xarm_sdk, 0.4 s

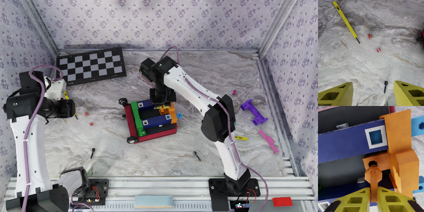R 304 -18 141, -1 -1 -100, 5 -100 1, 6. L 226 340 257, 47 1 -88, 2 -100 0, 41. Camera -170 -2 953, 50 0 -86, 0 -100 0
right.set_servo_cartesian([304.1, -18.4, 140.6, 179.4, 0.5, 2.8])
right.set_gripper_position(57)
left.set_servo_cartesian([226.3, 339.8, 256.9, 179.8, -28.1, 1.3])
left.set_gripper_position(378)

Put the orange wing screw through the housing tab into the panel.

right.set_servo_cartesian([307.3, -19.4, 132.9, 180.4, -0.4, 2.9])
right.set_gripper_position(0)
left.set_servo_cartesian([226.2, 339.8, 256.4, 179.8, -28.1, 1.2])
left.set_gripper_position(387)
